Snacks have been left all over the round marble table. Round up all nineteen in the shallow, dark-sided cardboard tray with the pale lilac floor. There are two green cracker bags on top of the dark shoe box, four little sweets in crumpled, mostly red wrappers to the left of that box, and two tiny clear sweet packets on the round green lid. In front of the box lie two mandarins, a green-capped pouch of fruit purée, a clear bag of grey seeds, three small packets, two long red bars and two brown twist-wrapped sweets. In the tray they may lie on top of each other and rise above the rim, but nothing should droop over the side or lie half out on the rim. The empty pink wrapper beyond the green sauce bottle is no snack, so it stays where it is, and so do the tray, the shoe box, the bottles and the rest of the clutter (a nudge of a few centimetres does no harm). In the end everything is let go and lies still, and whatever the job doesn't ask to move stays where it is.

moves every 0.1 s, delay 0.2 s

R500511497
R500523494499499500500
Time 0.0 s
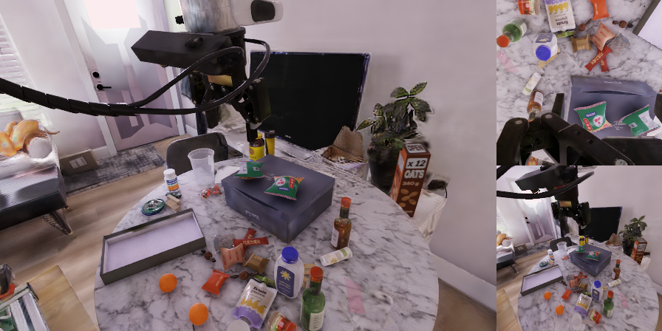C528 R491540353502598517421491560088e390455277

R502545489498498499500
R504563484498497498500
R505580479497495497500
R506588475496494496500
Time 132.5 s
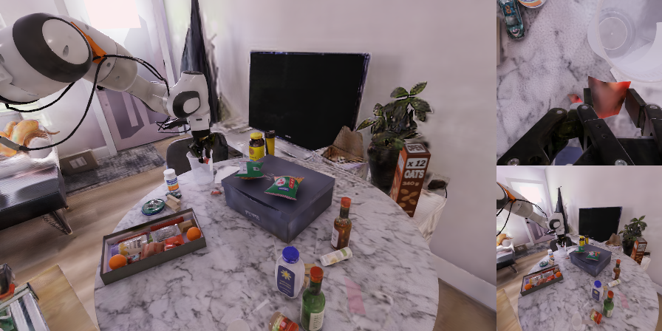C528 R443608471494599514552491585039e402499361

R437531336488484498490
R437526336489484498490
R439520342491484499490
R443518355493485499490
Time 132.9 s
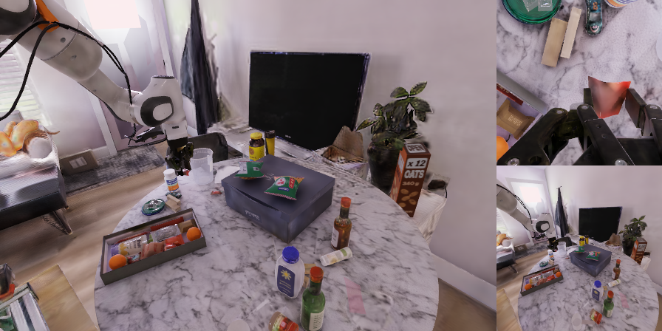C528 R427613442498600506537495593039e393481349

R446513375497485499490
R456523403500488499490
R465536425501490499490
R480539450501494500490
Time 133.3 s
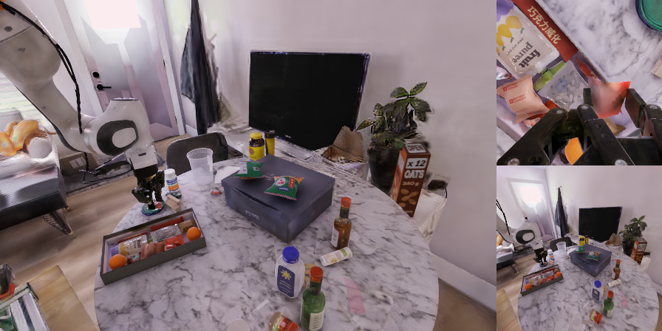C528 R410622408500600499522501597039e389471339

R493537469
R503529483
R507523490
R507513494
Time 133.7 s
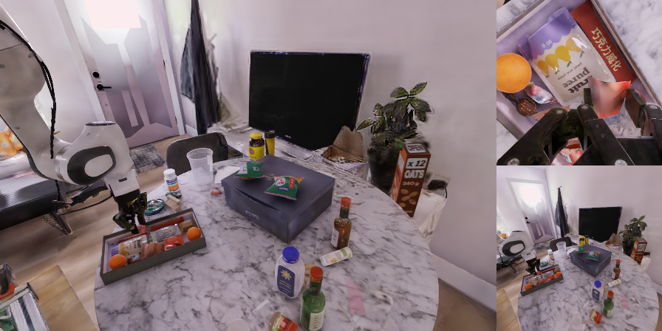C528 R404633397500600499516501599039e387472340

R504507497
R503502497
R502500496
R503500495
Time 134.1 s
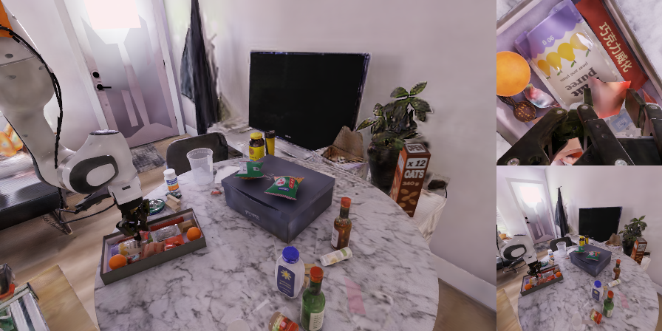C528 R405637396500600499516501599039e388474343

R503500495
R503501494500501500514
R502501494500501500513
R501500495500500500513
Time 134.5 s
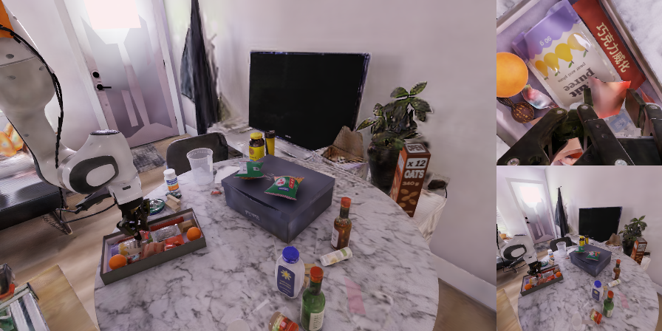C528 R405637397500600500517500599039e388475344

R500500496500500500507
R500499497
R499499498
hold
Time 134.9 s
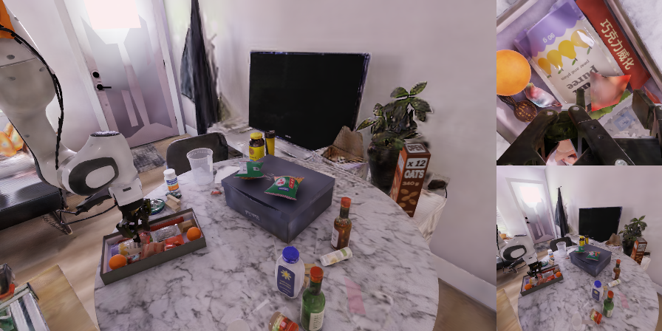C528 R405637395500600499517501599052e389475344

hold
R500498501
R500498501
R500498501
R500498501
R500498501
R500498501
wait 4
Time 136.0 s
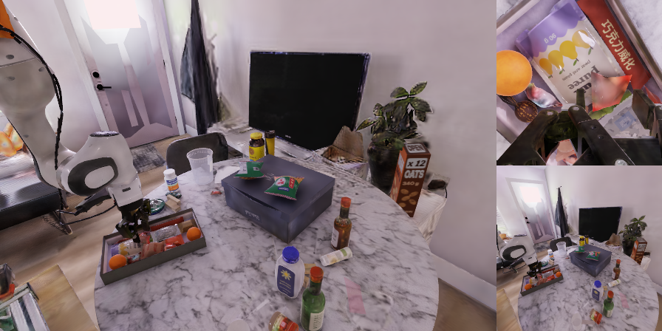C528 R405637396500600500517500599052e389474343

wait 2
R500488499
R500476499
R510462512500499501500
R518453525499498502500
R531459544499497504500
R542470561499497505500
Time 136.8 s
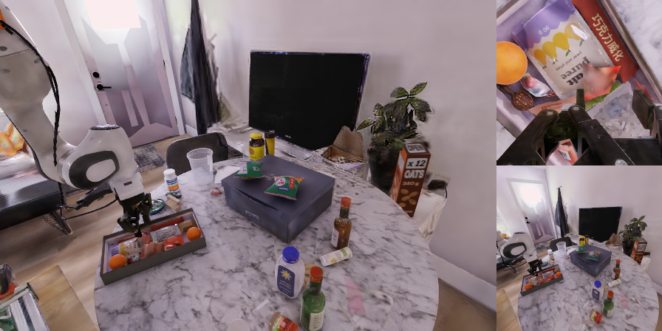C528 R408629399500600501515499599052e390471340

R551485573499495505500
R557498578498494505500
R559509581497493505487
R556517583497492505487
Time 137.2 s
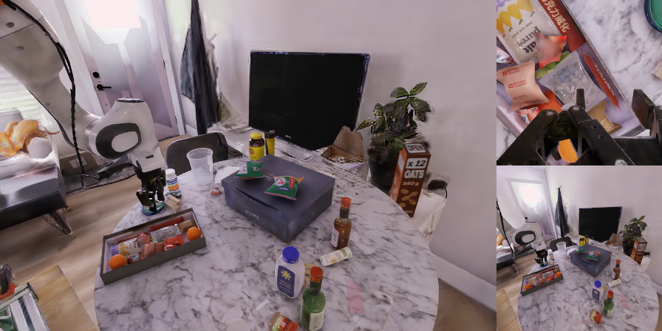C528 R422617416494600504513497599052e396471339

R553522586497492506490
R551525588497492506500
R550531588497493506500
R549536587497493506500
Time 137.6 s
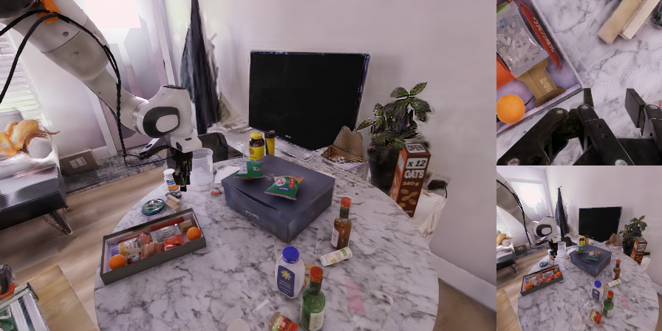C528 R440616438489599503506498600039e405483350

R539546573497495505500
R530552563498496503500
R517550549500497501500
R505547533499497501500
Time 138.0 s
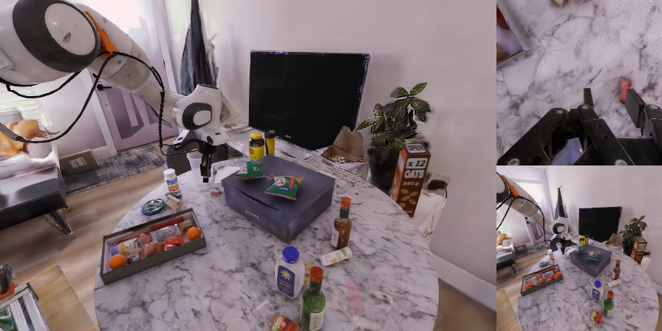C528 R455623456483599501502500600039e414502361

R497542520
R494537513
R494534508
R494532506
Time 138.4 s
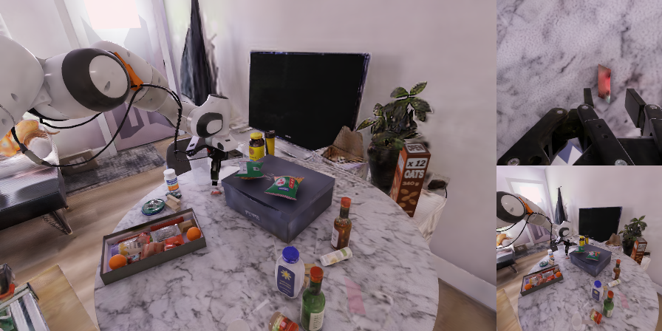C528 R458632463484599501500499600039e418517365

R494531504
R494529504
R494527504
R494525504
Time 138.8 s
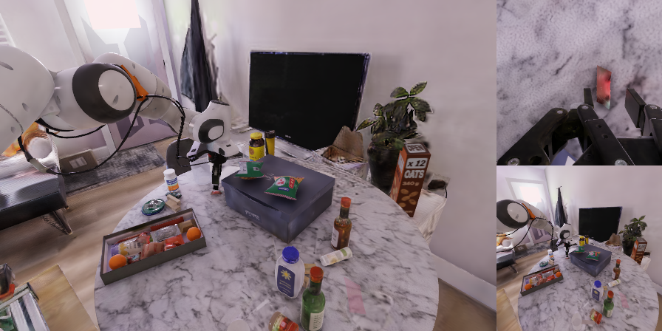C528 R458638463484599501500499600039e419522366

R493523503
R493521503
R493519503
R493517503
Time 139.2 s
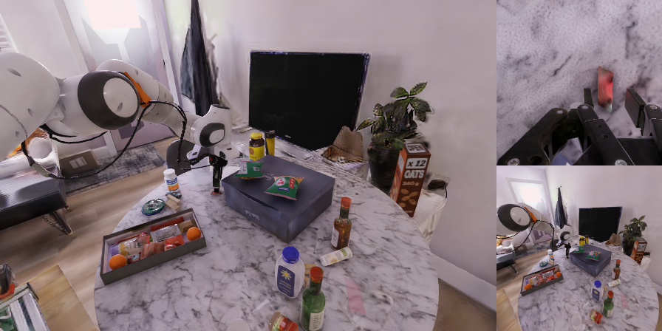C528 R458640463483599500499500600039e420524366

R493515503
R493515502
R492515502
R492515502
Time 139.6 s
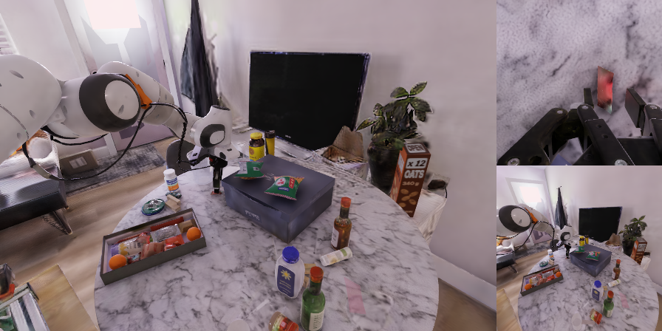C528 R458641464484599501499499600039e420526366

R493513501
R496509502
R499503502
R500499502
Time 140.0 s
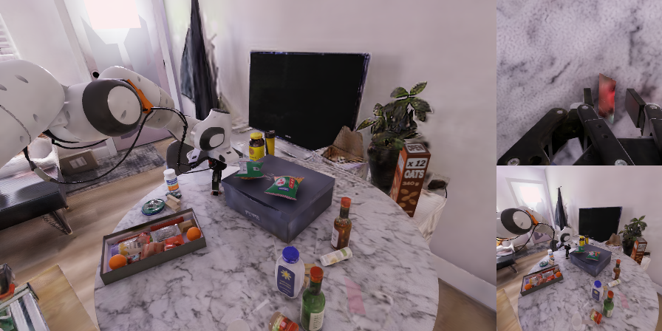C528 R456645464482598499498500600039e420528366

R501497501
R501498499
R501499498
R500499498
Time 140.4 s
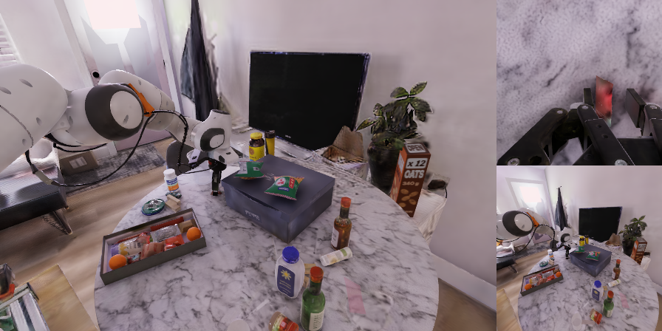C528 R456645465482598500500500600039e420530367

R500500498
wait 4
R500500498500500500462
R500500498500500500462
R500500498500500500464
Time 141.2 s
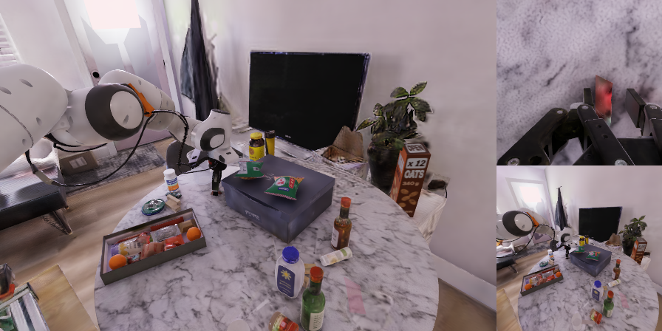C528 R456645464482598500500500600036e420530367

R500500498500500500474
R500500499500500500484
R500500499500500499488
R500500499500500499488
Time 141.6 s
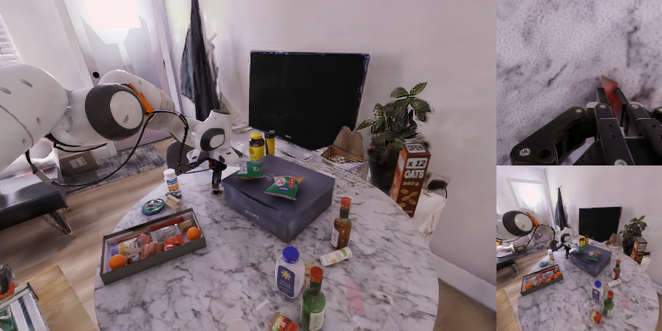C528 R456645464482598500500500600012e420530367

R500488499500500499488
R500475499
R497453496
R494435493
R480426477499497499490
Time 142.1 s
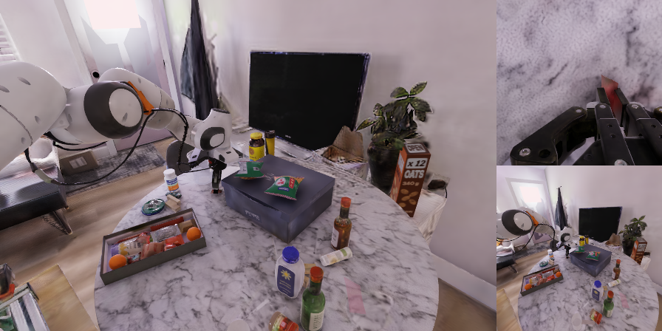C528 R457641465482598500500500600012e419525366

R467424461498494498490
R452440441498491497490
R442456428499487496490
R436476417500485495490
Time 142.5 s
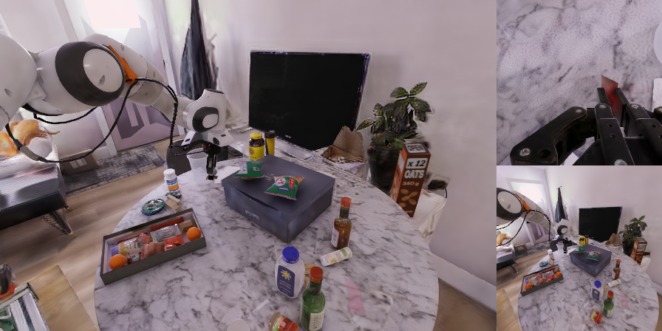C528 R451621461483599500498500600012e414506362

R434495403498484495490
R435508395498483495490
R438511395498482494490
R441504404501481494490
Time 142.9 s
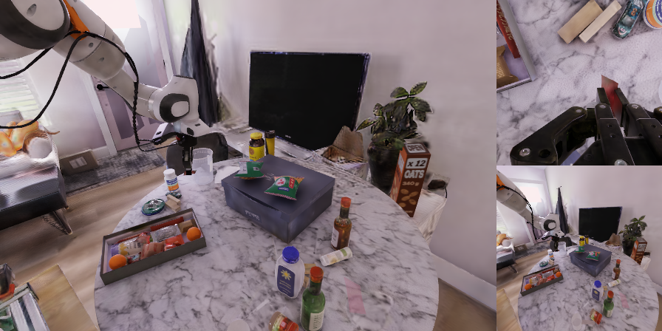C528 R431614444488599498485500599012e403484352

R442494417503481494490
R442489425505481494490
R442488430506482495490
R444499433506484495490
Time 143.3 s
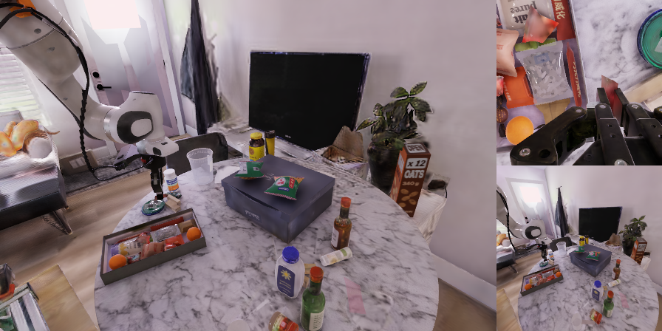C528 R411619417494600494468504595012e395472340

R446510437506486496490
R459527453506489497490
R471540470505492497490
R487539490505496498490
